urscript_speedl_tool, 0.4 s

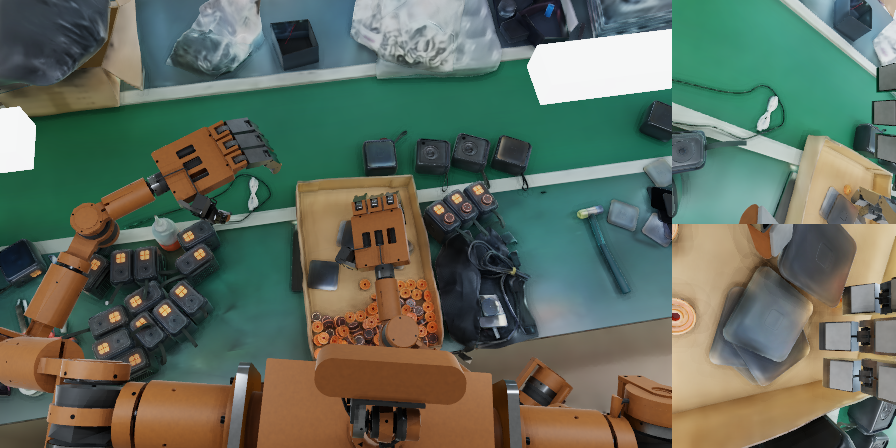R 90 1313 512, 9 100 -4, -72 3 -70, 54, tips -129 -46 138, -170 -122 124, -129 -138 130, -106 -164 117. L -226 1135 553, -10 99 -2, 21 4 98, 114, tips -133 41 141, -208 171 111, -182 200 110, -153 225 99. Camera 1355, 1 92 39, 100 -1 0

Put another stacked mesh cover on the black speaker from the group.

speedl(in_tool([0.002, -0.006, -0.008, 0.00, 0.00, 0.00]), a=5) # right
rq_move(137) # right
set_thumb([0.000, 0.000, 0.000]) # right
set_index([0.000, 0.000, 0.000]) # right
set_middle([0.000, 0.000, 0.000]) # right
set_ring([0.000, 0.000, 0.000]) # right
speedl(in_tool([0.000, 0.000, 0.000, 0.00, 0.00, 0.00]), a=5) # left
rq_move(15) # left
set_thumb([0.000, 0.000, 0.000]) # left
set_index([0.000, 0.000, 0.000]) # left
set_middle([0.000, 0.000, 0.000]) # left
set_ring([0.000, 0.000, 0.000]) # left
